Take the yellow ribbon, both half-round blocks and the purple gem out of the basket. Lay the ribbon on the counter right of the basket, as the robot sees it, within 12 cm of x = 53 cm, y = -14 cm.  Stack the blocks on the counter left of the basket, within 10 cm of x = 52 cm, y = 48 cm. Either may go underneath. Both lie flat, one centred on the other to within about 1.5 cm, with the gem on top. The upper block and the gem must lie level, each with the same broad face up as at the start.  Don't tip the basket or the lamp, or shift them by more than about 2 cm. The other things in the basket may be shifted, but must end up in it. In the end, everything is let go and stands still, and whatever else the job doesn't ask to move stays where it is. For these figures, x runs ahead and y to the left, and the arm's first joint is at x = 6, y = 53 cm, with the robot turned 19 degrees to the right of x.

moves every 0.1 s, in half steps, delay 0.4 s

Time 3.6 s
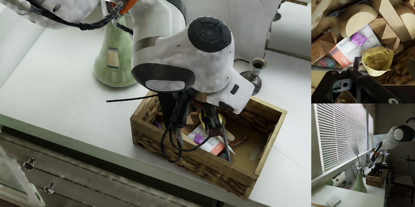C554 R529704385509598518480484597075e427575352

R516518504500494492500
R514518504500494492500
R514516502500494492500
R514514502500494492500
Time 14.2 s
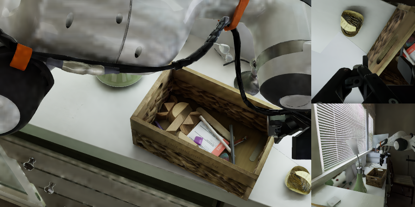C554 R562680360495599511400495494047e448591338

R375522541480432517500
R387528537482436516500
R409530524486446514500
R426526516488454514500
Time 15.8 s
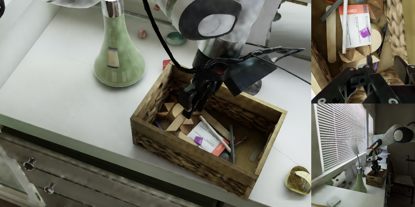C554 R519689380479596480432471433040e433578349

hold
hold
hold
R492528492498498500500
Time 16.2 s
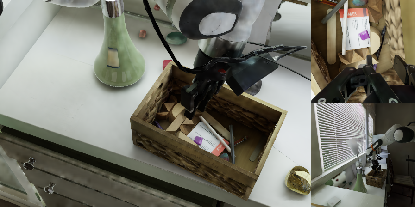C554 R520689379479596480433471432040e432577349

R482554484498496500500
R478562485
R480578485500496498500
R484580486
R488576488
R494556494
R500546498
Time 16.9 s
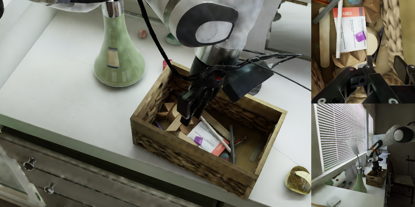C554 R517695376478595478434469431040e433578349

R504540500
R506532502
R506532502
R506534502
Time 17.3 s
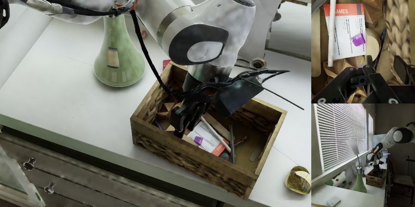C554 R514703374478595478435468431040e434579349

R506534502
R506536502
R506534502
R506532502
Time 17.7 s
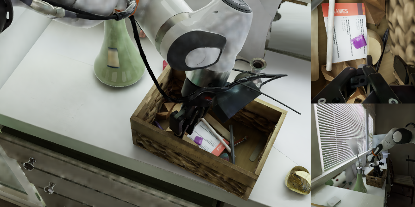C554 R514706374478595478435469431040e434580350

R506530502
R506526502
R504524502
R504524502
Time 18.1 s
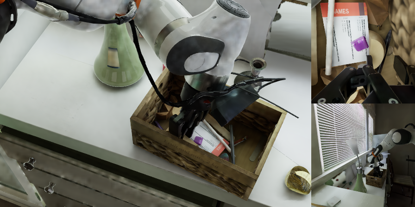C554 R514709373478595477435469431040e435581350

R504524504
R502524504
R502524504
R502524504
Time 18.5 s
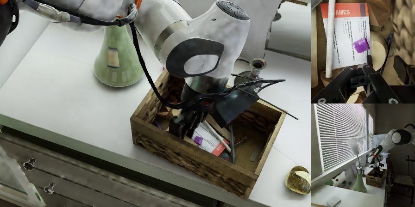C554 R514710373479595477435469431040e435581350

R500522502502500498461
R498518502502500500461
R500506504502500500463
R502494506502500500472
R502492506502500500476
R502492506502500500476
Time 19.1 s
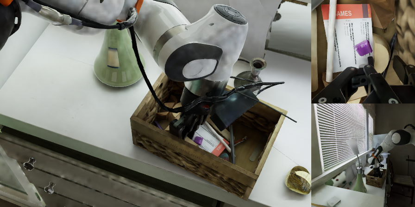C554 R514713373480595478435470431028e436582351

R502492506502500500476
R502492506
R502492504
R502492502
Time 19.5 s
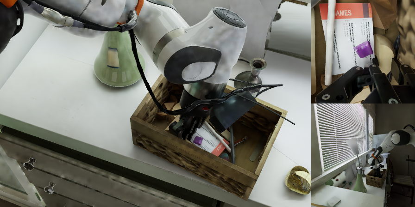C554 R514713373480595478435470430025e436582351

R500494500
R498496498
R496498498
R494498498
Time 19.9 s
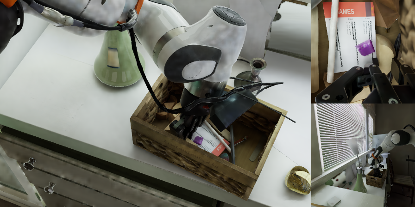C554 R515713374480596478435471430025e436582351

R494498500
R494498500
R494498498
R496498498
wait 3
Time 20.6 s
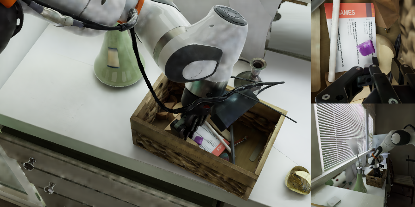C554 R515713374480596479435471430025e436582351

R500482500
R502466502
R502434508500504500490
R502410512500506498490
R497380522500518496490
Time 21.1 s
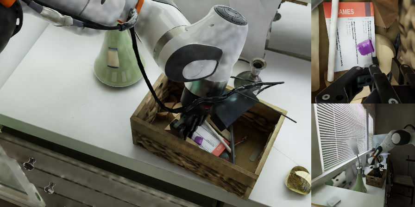C554 R515712374480596479435471430025e435581350

R489362528500530494490
R469358539498544492490
R451362543498554490490
R417396546498564490490
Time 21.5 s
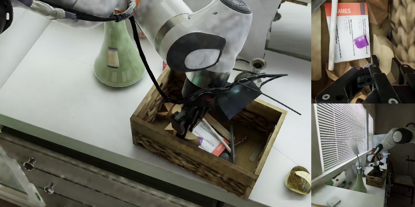C554 R515701375479596480434471431025e432577348

R387432545498570490490
R359476540498570492490
R345506534498570494490
R345528532500568492490
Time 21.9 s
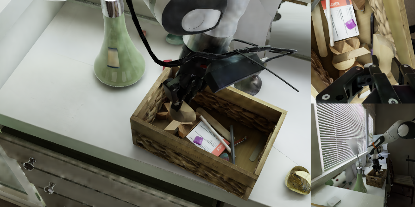C554 R509679382477596486419473447025e423569344

R347536530500568492490
R349542532502568492490
R351544534502568492490
R355552538502566494490
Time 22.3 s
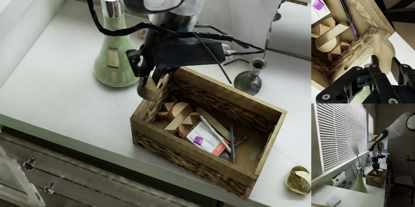C554 R488676390474596493407473476025e412562339

R359558540502566496490
R367568541502564496490
R373574541502562498490
R385582539500558498490
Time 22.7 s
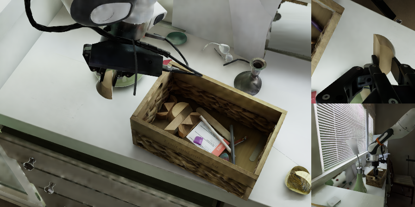C554 R465682396473596501404473506025e401558334

R395586537500554500490
R431592524500542498490
R464598513498528496490
R494588504498518494490
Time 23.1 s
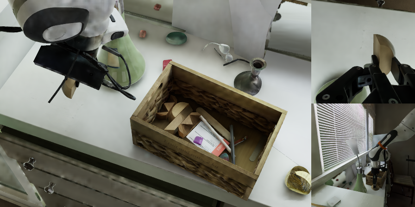C554 R444692404472595510410470532025e396556332

R510576504496512494490
R514558504498506494490
R516546506500504494490
R516534510
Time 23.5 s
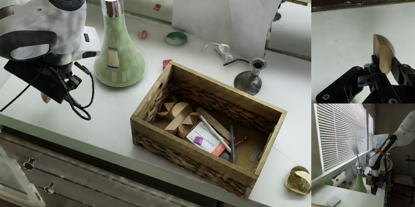C554 R433704406472595515417469546025e396557336

R516528510
R516524510
R516522510
R516518510
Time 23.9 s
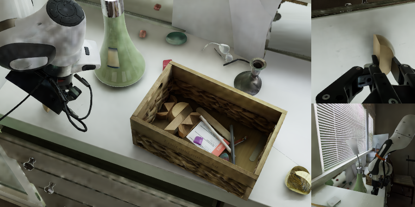C554 R433711406472595515418469548025e400559341

R516518510
R516516510
R516514510
R516514508
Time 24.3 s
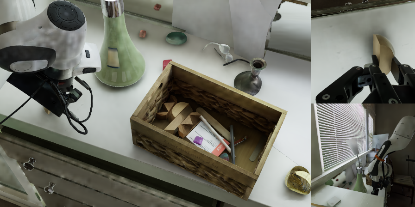C554 R433712406472595515418469548025e400560342

R516512508
R512512508500500496526
R506508506498500498526
R504506504500500498526
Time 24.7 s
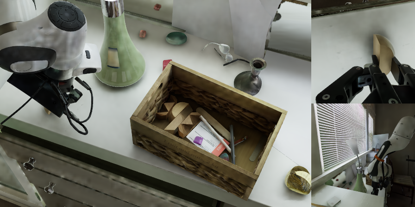C554 R434713406473595515418469548025e401560343

R502502500500500500518
R502500498500500500510
R502498496
R502496498
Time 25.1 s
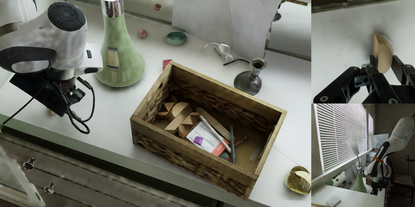C554 R435714407475596515417471548040e402561345

R502496496
R500496498
R498496498
R498496498
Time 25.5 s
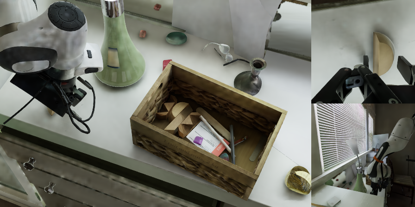C554 R435714407475596515417471548050e402561345

R498496498
R498496498
R498496498
R496496498
R496496498
R496498498
R498498498
R498498496
R496500496
R496500496
R498500496
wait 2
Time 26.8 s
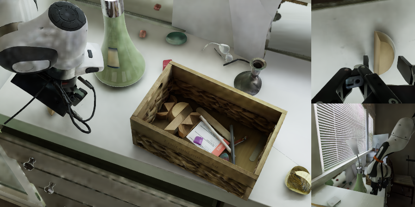C554 R436714407475596515417471548050e402561345

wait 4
R502486500
R504472498
R510446496
R512426494
R538402485500504500492
R561386476500506502492
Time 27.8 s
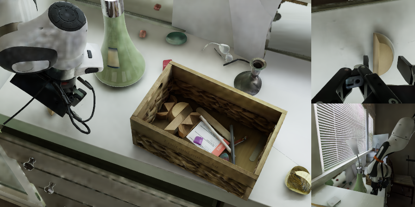C554 R435712407474595515417470547050e400560342

R593386464500506502475
R617392459500506502482
R633408459498506500469
R641424460498504500478
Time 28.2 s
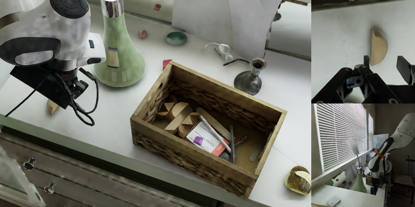C554 R439701405474595515416470546042e397557335

R647446464498500502480
R655462468498498502489
R665482472496496502492
R673498476494496502500
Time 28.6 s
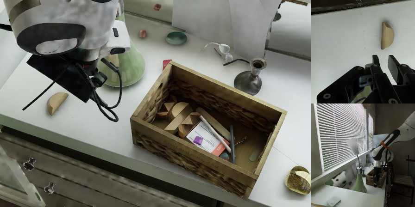C554 R456685398474595517418469548013e395556327

R678512479494496502500
R680522481494494504500
R668544490494494504500
R654562498496494504500
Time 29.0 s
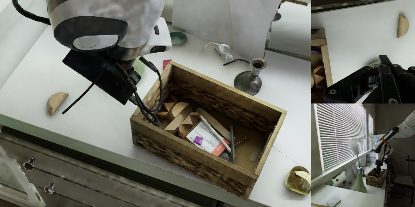C554 R477677391473594519418467547001e402557329

R610582513498494506500
R571596526500494506500
R541588533502496506500
R527572533
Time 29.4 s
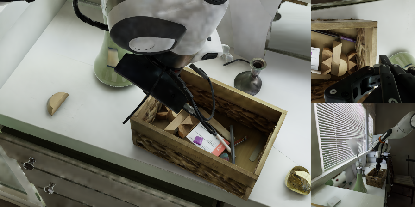C554 R499678385473595517418468547001e414563337

R523546531
R523530527
R523520525
R521518525
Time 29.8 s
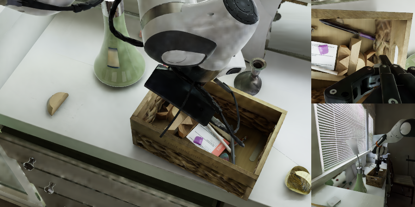C554 R505689385469594515418466545001e423569343

R519520526
R519520524
R517520520
R514518512
